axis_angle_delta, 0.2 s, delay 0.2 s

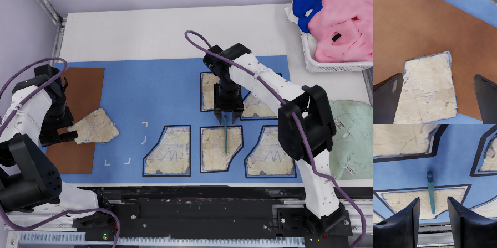R 307 -63 36, -13 -1 -99, 0 -100 1, 34. L 267 456 72, -16 47 -87, 88 46 9, 88. Camera 4 6 849, 33 7 -94, 3 -100 -7

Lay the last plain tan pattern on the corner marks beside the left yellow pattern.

right position: 0.0 0.0 0.0; gripper: 3.4
left position: -0.3 -0.1 0.9; rotation: -0.48 0.36 -0.80 23.4; gripper: 8.8
